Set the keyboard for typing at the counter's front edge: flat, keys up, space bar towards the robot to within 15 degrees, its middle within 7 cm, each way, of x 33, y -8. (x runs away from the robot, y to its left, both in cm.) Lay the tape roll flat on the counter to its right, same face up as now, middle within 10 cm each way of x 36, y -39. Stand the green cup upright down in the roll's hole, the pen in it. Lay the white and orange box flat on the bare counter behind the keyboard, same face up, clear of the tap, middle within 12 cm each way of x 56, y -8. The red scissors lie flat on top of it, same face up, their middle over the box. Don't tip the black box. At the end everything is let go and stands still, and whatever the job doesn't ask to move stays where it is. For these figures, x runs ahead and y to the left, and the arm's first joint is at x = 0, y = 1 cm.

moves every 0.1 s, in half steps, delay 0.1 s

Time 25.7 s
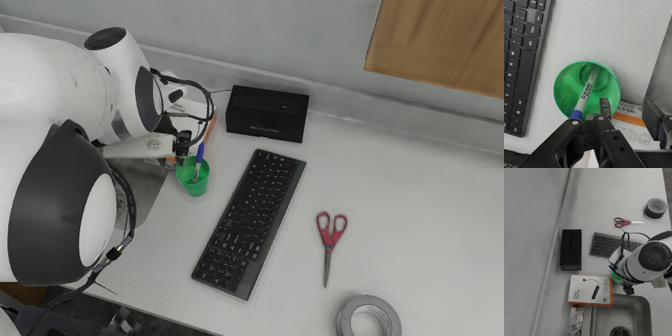C558 R451706379515599498402515508033e443572283

R499500494
R499502494
R500502496
hold
hold
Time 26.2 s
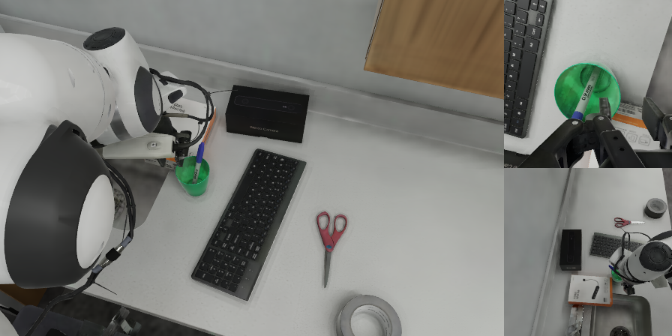C558 R451706378515599498402515508033e443572283

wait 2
R502516500
R506528499
R506530501
R505536506
R501538512
R499540514
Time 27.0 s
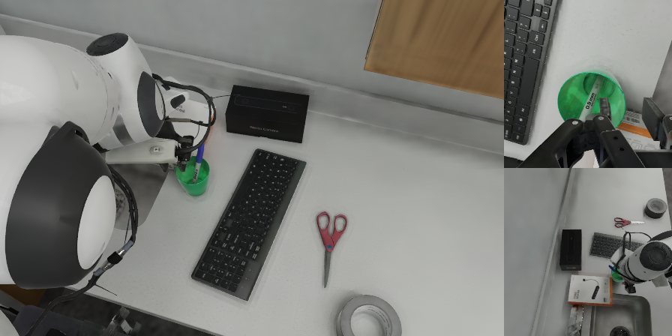C558 R453708376516599497402516508033e444572284

R500538516
R498536516
R498536516
R498532516
R498528516
